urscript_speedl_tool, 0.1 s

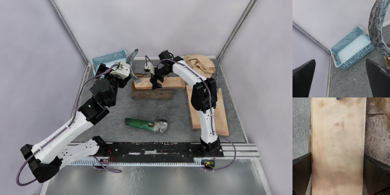R 23 738 533, -70 71 1, 1 0 100, 81. L -179 482 426, 1 0 100, 83 56 -1, 86. Camera 855, -3 87 49, 100 3 0

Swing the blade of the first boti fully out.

speedl(in_tool([0.000, 0.000, 0.000, 0.00, 0.00, 0.00]), a=5) # right
rq_move(137) # right
speedl(in_tool([0.077, 0.096, 0.081, -0.03, -0.10, 0.15]), a=5) # left
rq_move(0) # left
